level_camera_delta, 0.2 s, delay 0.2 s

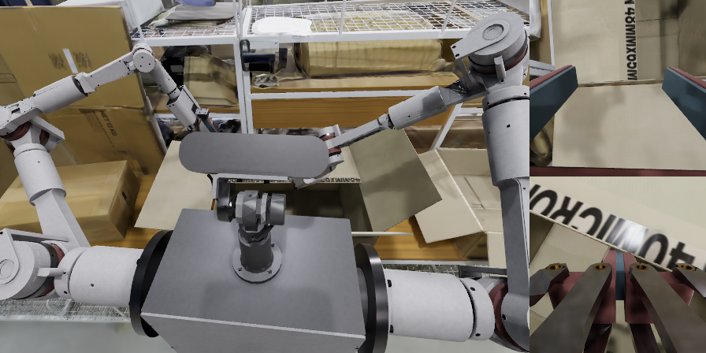R 91 721 677, -22 83 51, 92 1 38, 0. L -190 539 714, 38 92 6, -9 10 -99, 77. Base. Head 0 47. Camera 981, -2 70 71, 100 3 0

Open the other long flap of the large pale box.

R500480502500500500500 L500500500500500500501 B500500500 E500499
